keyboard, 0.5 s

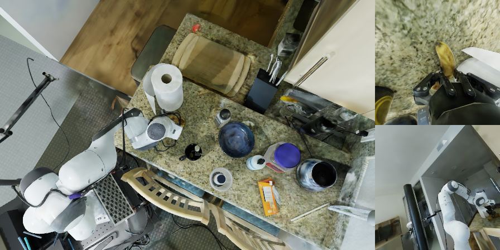R -93 1250 306, 6 93 35, -33 -32 89, 34. Camera 1274, 0 98 22, 100 -1 0

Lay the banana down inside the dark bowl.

> d3 r56 s15 e2
